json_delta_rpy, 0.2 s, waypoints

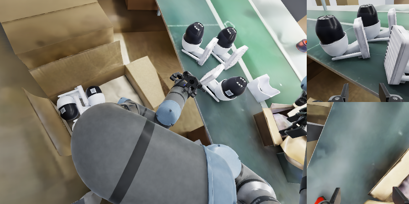R -4 -587 249, -8 -3 -100, 30 -95 0, 78. L 362 -393 123, 48 -76 -43, -87 -48 -12, 48. Camera 133 44 736, 26 -33 -91, -41 -89 21

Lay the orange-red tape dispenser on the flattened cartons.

{"right": {"position": {"x": -89.2, "y": 29.2, "z": -5.8}, "rotation": {"roll": 0.8, "pitch": -1.9, "yaw": -2.5}}, "left": {"position": {"x": 75.3, "y": 100.5, "z": -19.9}, "rotation": {"roll": 4.6, "pitch": 3.2, "yaw": 6.6}}}
